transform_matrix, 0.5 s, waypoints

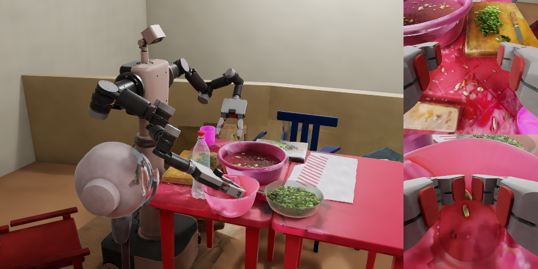R 633 -364 70, 64 53 -55, 64 -77 1, 13. L 409 191 107, 7 -82 -57, -100 -8 -2, 105. Camera 957 -1736 844, -32 88 -34, 94 35 0
right matrix: 0.417 0.642 0.643 0.633 0.357 -0.767 0.534 -0.364 0.836 0.007 -0.549 0.070; gripper: 0.013
left matrix: 0.031 -0.997 0.075 0.409 -0.568 -0.079 -0.819 0.191 0.822 -0.017 -0.569 0.107; gripper: 0.105

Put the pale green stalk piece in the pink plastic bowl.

right matrix: 0.479 0.646 0.594 0.635 0.409 -0.763 0.500 -0.367 0.776 0.004 -0.630 0.054
left matrix: 0.031 -0.997 0.074 0.409 -0.568 -0.079 -0.819 0.191 0.822 -0.016 -0.569 0.107; gripper: 0.106
